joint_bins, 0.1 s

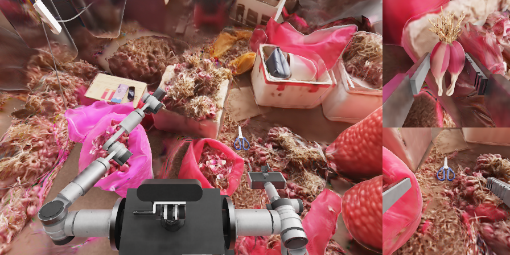R joints 66 -68 -67 -138 28 65 1, 320 -418 330, 79 -4 -61, -1 -100 5, 92. L joints -153 -112 127 -24 -8 58 -88, 721 130 331, 53 -9 -84, 63 -63 46, 38. Camera -94 -40 1437, 50 -2 -86, -1 -100 2

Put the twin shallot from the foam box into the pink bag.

128 128 128 128 128 128 128 255 130 134 129 111 123 138 128 0
